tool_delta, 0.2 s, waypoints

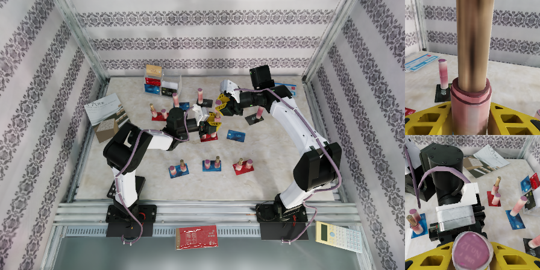R 49 672 510, -88 46 13, 10 -9 99, 23. L 52 786 515, 98 4 21, 21 -5 -98, 24. Camera 957, -1 87 50, 100 2 0

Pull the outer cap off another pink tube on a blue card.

R530501482502503498477 L477503496500495493476
